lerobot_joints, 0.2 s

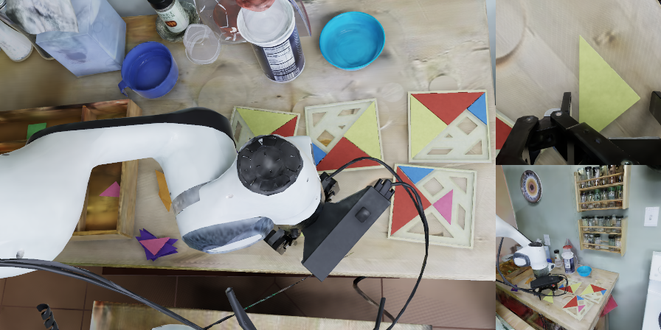R joints 85 37 -84 -164 76 142 -120, 300 -100 9, 0 0 -100, -77 64 0, 77. Camera 144 -205 856, 28 24 -93, 7 -97 -23
{"j1.pos": 85.4, "j2.pos": 36.7, "j3.pos": -83.8, "j4.pos": -163.6, "j5.pos": 76.2, "j6.pos": 142.4, "j7.pos": -119.8, "grip.pos": 88}

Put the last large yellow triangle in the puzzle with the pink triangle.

{"j1.pos": 85.4, "j2.pos": 36.7, "j3.pos": -83.8, "j4.pos": -163.6, "j5.pos": 76.2, "j6.pos": 142.4, "j7.pos": -119.8, "grip.pos": 87}
